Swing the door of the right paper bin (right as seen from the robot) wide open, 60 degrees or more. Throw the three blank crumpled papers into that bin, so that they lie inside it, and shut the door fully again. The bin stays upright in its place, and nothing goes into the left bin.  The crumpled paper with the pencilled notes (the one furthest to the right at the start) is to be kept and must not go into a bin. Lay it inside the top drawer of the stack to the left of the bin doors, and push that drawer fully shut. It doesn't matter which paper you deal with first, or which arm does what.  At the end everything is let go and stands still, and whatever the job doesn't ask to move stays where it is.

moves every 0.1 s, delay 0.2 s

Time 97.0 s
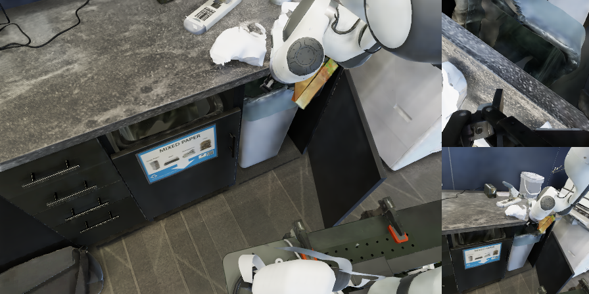C558 R542665419498578562443550435084e563535318

R469452510497474501500
R469455514500473501500
R468456518503472501500
R475469514503480501500
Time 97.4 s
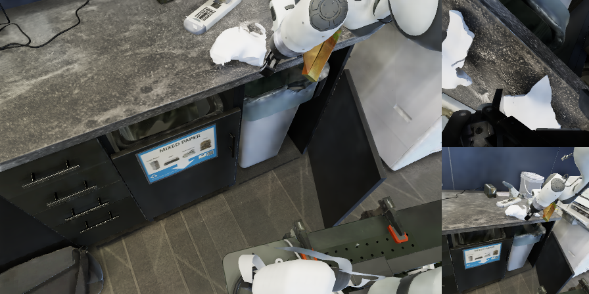C558 R535652420484582556457545422084e567532317

R484481508503487501500
R489492503502493500500
R490498500501495500500e499501501
R490499499501496499500
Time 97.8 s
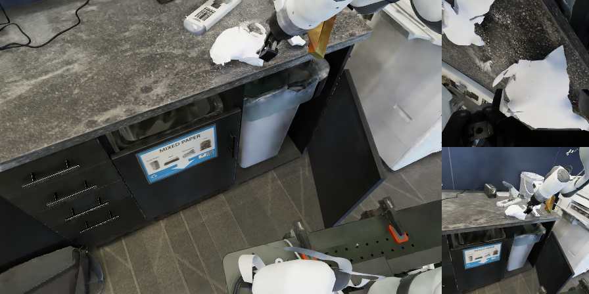C558 R530643425473580553471546416084e572532319

R491499500501497500500
R494499499
R497499499
hold
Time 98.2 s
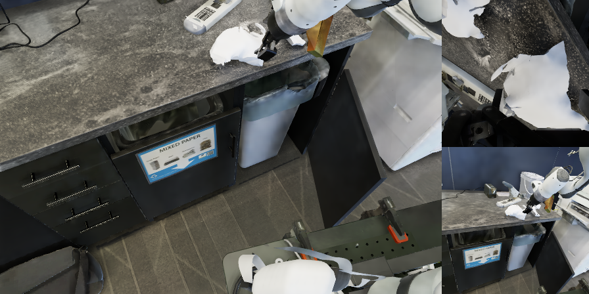C558 R528643425472580553474547415084e572533319

hold
R502500498
R502500498
hold
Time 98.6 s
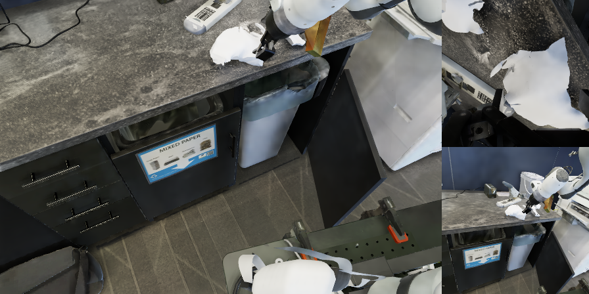C558 R527643425471580553474547415084e572533319

hold
R500498500
R500497500
R500497500
R500497500
R501498500
hold
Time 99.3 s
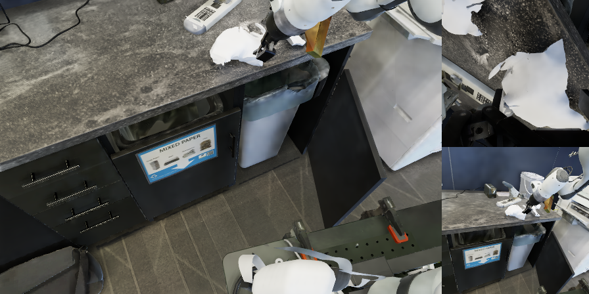C558 R527643424472580553474547415084e572533319

hold
hold
hold
hold
